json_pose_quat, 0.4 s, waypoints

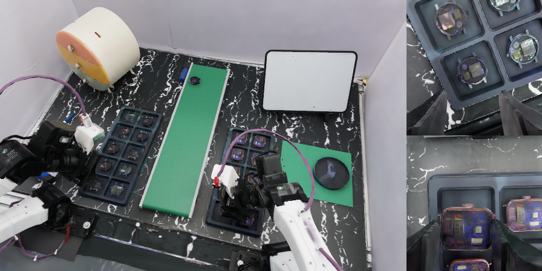R 129 -152 74, 4 74 -67, 100 -4 1, 44. L 125 249 99, 52 -21 -83, -38 -93 0, 45. Camera -192 -159 888, 54 13 -83, 23 -97 0
{"right": {"position": [0.129, -0.152, 0.074], "rotation": [0.279, -0.658, -0.633, -0.298], "gripper": 0.044}, "left": {"position": [0.125, 0.249, 0.099], "rotation": [0.056, 0.937, -0.185, 0.290], "gripper": 0.045}}

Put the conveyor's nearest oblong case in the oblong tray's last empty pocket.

{"right": {"position": [0.126, -0.146, 0.050], "rotation": [0.298, -0.646, -0.638, -0.294], "gripper": 0.023}, "left": {"gripper": 0.044}}
